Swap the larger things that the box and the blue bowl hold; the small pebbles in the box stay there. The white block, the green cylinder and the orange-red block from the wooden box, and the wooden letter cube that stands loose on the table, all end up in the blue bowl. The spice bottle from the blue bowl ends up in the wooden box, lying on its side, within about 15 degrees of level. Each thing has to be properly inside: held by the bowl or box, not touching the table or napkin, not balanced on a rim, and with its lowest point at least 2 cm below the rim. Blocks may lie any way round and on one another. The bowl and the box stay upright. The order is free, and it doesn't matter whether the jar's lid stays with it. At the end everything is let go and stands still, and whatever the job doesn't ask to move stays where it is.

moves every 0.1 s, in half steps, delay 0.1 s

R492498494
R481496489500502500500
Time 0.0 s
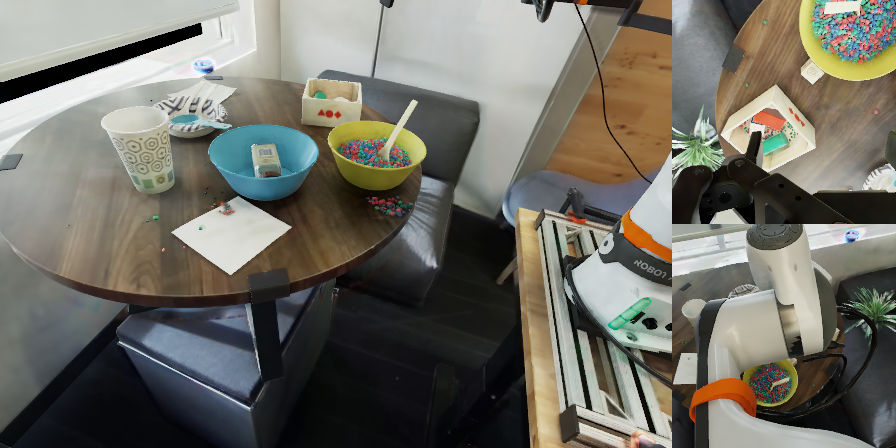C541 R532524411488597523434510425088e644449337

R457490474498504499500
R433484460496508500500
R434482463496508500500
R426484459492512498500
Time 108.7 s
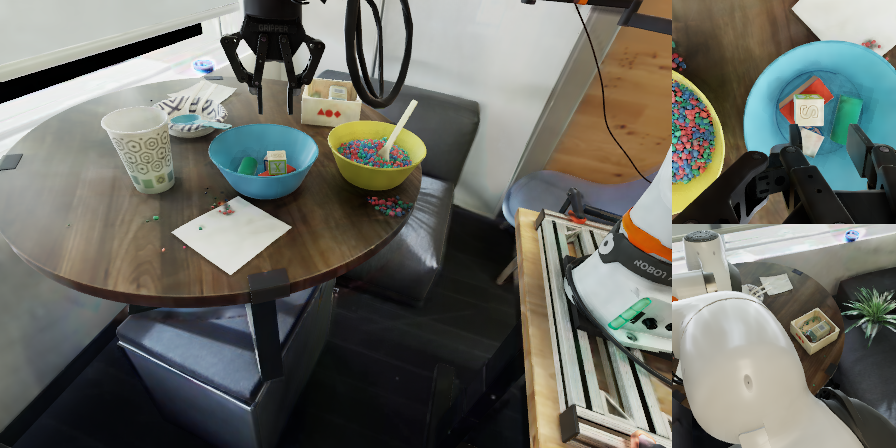C541 R487556376502600490401500484038e598456354

hold
hold
hold
hold
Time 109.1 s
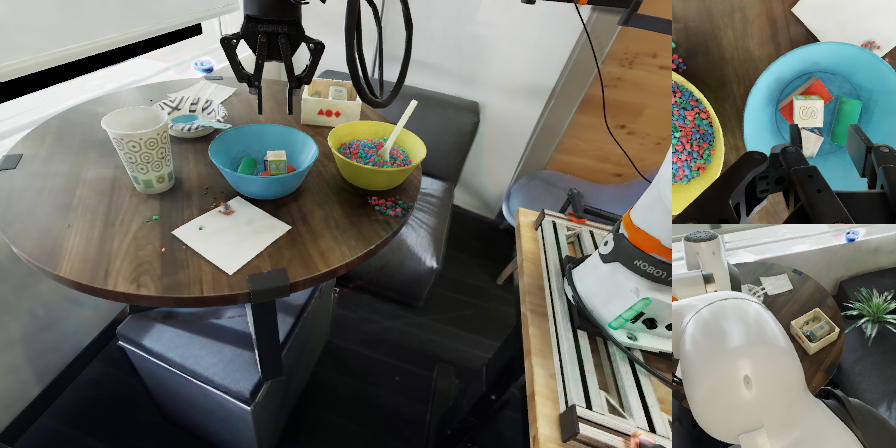C541 R487556376502599490401500484038e598456354

hold
hold
hold
hold
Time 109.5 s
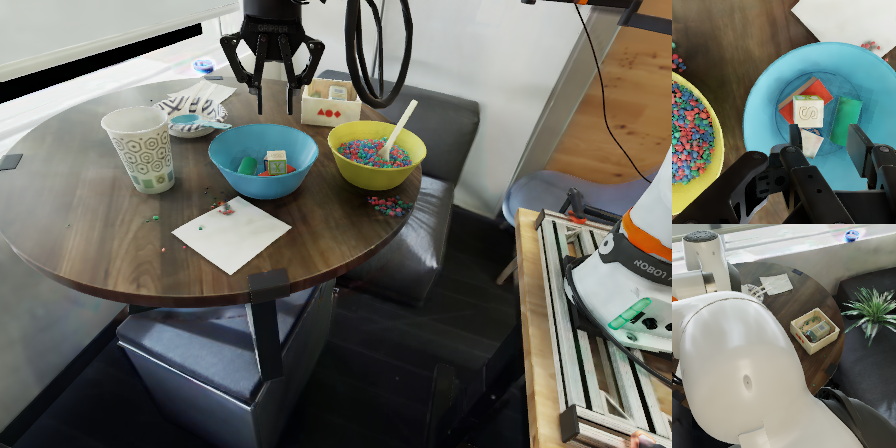C541 R487556376502599490401500484038e598456354

done
